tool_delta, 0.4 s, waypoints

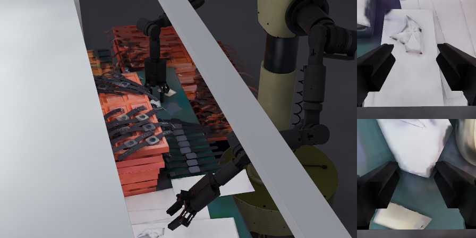R -102 1350 2073, 0 100 1, -97 0 26, 43. L -24 1292 1257, -68 73 -6, -8 1 100, 52. Base. Camera 1364, 0 58 82, 100 0 0

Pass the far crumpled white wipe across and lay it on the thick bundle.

R496484464499501497498 L452535456483505516525 B500500500
